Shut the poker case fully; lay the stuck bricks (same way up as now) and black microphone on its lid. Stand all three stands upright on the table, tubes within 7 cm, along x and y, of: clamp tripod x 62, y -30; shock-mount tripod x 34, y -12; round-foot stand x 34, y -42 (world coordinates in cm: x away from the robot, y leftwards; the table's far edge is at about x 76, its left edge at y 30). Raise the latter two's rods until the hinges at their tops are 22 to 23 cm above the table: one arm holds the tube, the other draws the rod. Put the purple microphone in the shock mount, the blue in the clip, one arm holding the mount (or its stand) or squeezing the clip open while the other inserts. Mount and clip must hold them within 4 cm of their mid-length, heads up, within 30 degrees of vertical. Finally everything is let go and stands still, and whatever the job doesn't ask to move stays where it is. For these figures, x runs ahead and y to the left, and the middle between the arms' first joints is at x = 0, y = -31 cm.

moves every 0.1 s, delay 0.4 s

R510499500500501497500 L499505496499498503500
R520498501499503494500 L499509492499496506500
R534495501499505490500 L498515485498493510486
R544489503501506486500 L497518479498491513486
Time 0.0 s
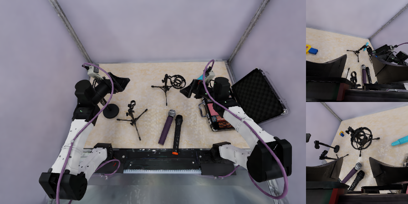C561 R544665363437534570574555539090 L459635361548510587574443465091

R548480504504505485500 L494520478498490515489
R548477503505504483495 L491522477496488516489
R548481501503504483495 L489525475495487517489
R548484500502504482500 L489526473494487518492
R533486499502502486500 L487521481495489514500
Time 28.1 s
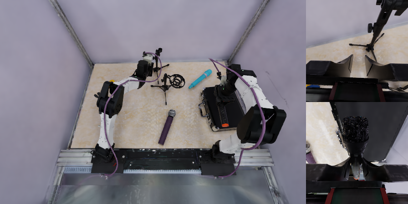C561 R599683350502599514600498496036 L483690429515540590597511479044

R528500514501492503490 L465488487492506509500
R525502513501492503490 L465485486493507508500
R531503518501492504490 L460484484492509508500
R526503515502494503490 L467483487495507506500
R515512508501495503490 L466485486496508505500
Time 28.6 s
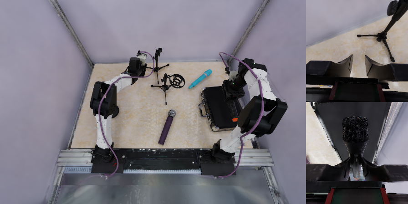C561 R612682356501599513600499502036 L469692425514556582594518472044

R503519502501495504490 L467488483496509504500
R499525502502496504490 L463491479495511504500
R499526501502496504490 L471493481496509503500
R499525501502497503490 L468498478497509502500
R500520502503498503490 L470502476497510500500
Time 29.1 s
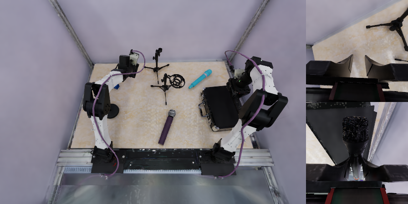C561 R620684360501599513600499506036 L456690422515562577591521465044

R500519503503498503490 L466505471497512499500
R500515502502498503490 L474501477498510499500
R500515501502498503490 L472498478501510497500
R499516500502499503490 L475498476502512495500
R499517499501499503490 L472501472502514494500
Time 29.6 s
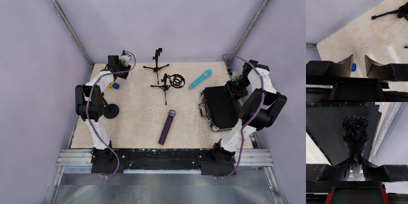C561 R619690360500599513600499507036 L442689416520566573588520458044

R498515499501499504490 L479499479503512495500
R499511500502499503490 L477497479505511494500
R499510500502499503490 L480498476505513493500
R498510499501499504490 L477499472505514492500
R498508498501499504490 L482497478505512494500
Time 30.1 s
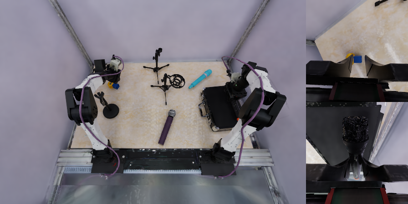C561 R620693361500599513600499507036 L427691409528566570586515452044

R498508498501499504490 L482498474505512493500
R499507498501499503490 L488500468505513492500
R499505499 L486502461504515490500
L490501466503512492500
L492501463504511492500
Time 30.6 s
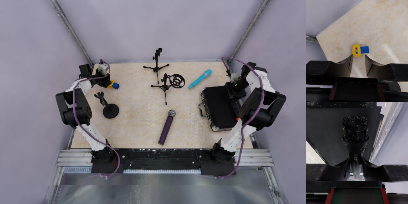C561 R619694361498599514600501507036 L413691402538560570583511446044

L500502458504511491500
L502503450504512489500
L503500460504510490500
L505499458504508490500
L513500454505508490500
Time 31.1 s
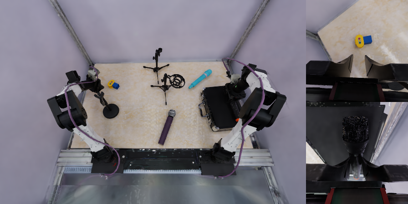C561 R619695361497599515600502508036 L405692392547555569580508440044

L517501446504508489500
L515499457504507490500
L517497458505505491500
L524499456505505490500
L529501447504504489500
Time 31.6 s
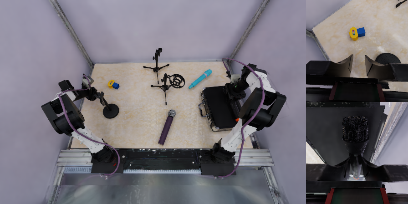C561 R619695361497599515600502508036 L402694378554549569577504436044

L524498458504504491500
L524497461504503491500
L527498464504503491500
L529500462503502490500
L527499465503501490500
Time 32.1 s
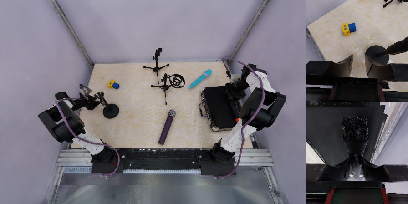C561 R619695361497599515600502508036 L404694363557543570577503436044

L524498471503501490500
L521499478502502491500
L521499481501502491500
L521499482501502491500
L521499482501501491500
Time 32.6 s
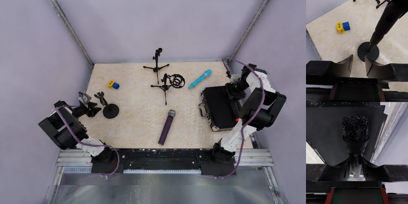C561 R619695361497599515600502508036 L407694353558539572577504436044

L520498482501500491500
L519498482501500491500
L519497483502500491500
L519498484501500490500
L519498487501501490500
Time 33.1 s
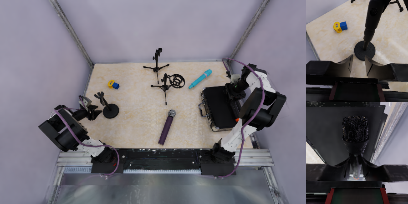C561 R619695361497599515600502508036 L409694349559538571576504435044

L517498490501501491500
L516497492501501491500
L515498493501500491500
L515498493500500491500
L514498493500500491500
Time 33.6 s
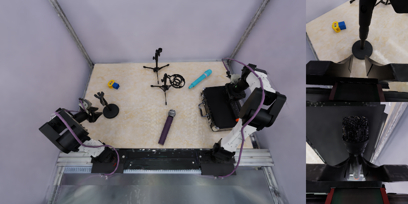C561 R619695361497599514600502508036 L410694346559537572576504435044

L512498494500500492500
L509498496500500495500
L505499498500500497500
L502500499
hold
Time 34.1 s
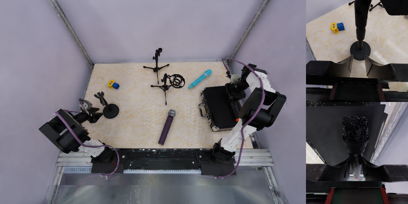C561 R619695361497599514600502508036 L413693345561533572576500435044

hold
hold
hold
hold
hold
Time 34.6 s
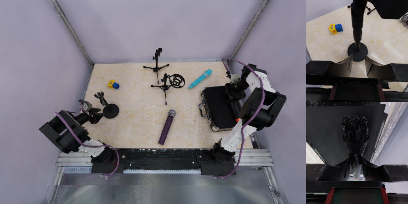C561 R619695361497599514600502508036 L414693344562532572576498435044

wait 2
R500499500500500500527 L503502507502500499500
R500499500500500500527 L508504513504500498500
R500499500500500500526 L512505517506500496500
L516503520506500494500
L513498522507500494500
L510495523508499495500
R500490501 L509493522508499496500
R501479500 L509492521508499496500
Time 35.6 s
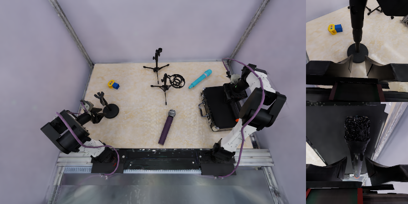C561 R619695360497599514600502508062 L418696346563528572576497435044

R500465501 L507490521508500497500
R500451504503500499500 L506489520508500498500
R499458504504500499500 L504491516507500498500
R485471506509501499500 L503496510504500498500
R470486510514502499500 L502497506
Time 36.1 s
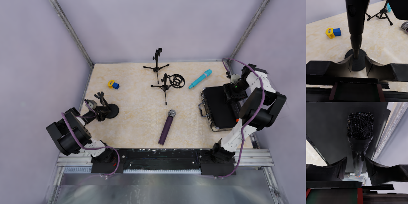C561 R619693360496599512600503508062 L422696352563520575577496436044

R459498517520504500494 L501497504
R453505526525504499494 L503500502
R467505529522505500495 L503502501
R470505533524506500500 L503503501
R469504535526507500500 L502503500
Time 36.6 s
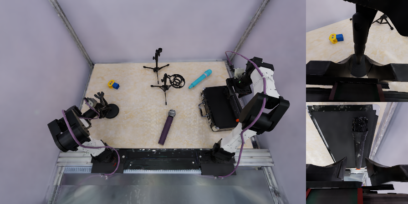C561 R614682360499597522600499508061 L422694356563515576577498437044

R473506529522506500500 L501502500
R467500527524506499494
R467495530527507498494
R471497525524507498500
R466495521524507499500
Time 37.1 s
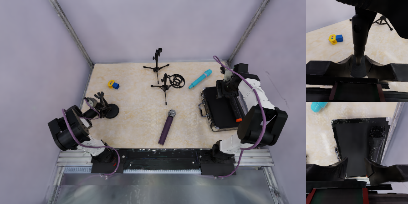C561 R598687363500590544600497505056 L423694356564514576577498436044

R466491521526509499500
R468492518524509499500
R463490513524508499495
R464486513525510500495
R464487510525511500500
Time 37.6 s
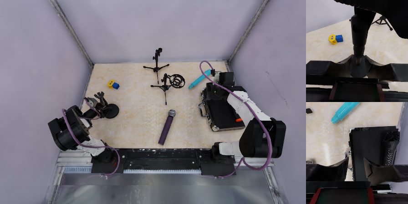C561 R586688365504579561600494501051 L423694356564514576577498436044

R461486508525511500500
R462485509526512501500
R464485509526512501500
R463487510526513502500
R463488511525513502500
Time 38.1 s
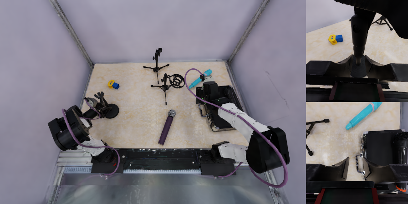C561 R569688363507564576600491498046 L423694356564514576577498436044

R460492512524513502500
R460495513523513502495
R460495515524513503495
R460494517524513503500
R472489515520511505500
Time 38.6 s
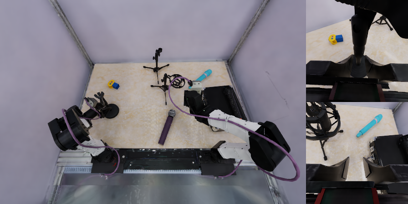C561 R550687363512543590599489492046 L423694356563514576577498436044

R470484519520510506500
R466481523520509506500
R458485525520508505500
R456494523517506503500
R464495521515506503500
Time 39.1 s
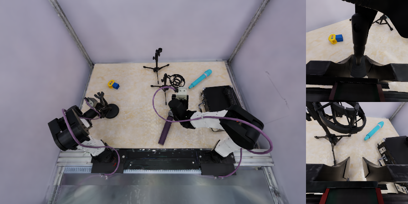C561 R539691365519528594598488484042 L423694356563515576577497436044

R470492520514506504500
R475491517512505504500
R478493513510504504500
R484495508507503503500
R486497506506502502500
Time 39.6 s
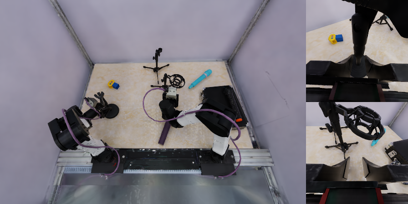C561 R525691373523513596597492478042 L423694356563515576577497436044

R487499506505502502500
R486502506505501501500
R485504506504501501500
R485504505504501501500
R485503505504501501500
